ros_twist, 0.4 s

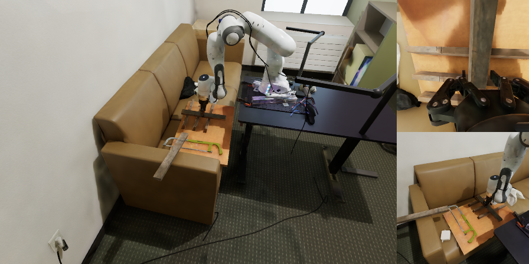R 449 70 122, 1 -13 -99, -4 99 -13, 62. Camera 151 1418 1197, 18 -71 -68, -97 -25 0

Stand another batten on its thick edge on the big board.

twist: {linear: {x: -0.005, y: 0.037, z: 0.018}, angular: {x: -0.66, y: -0.02, z: 0.00}}
gripper: {position: 0.062}
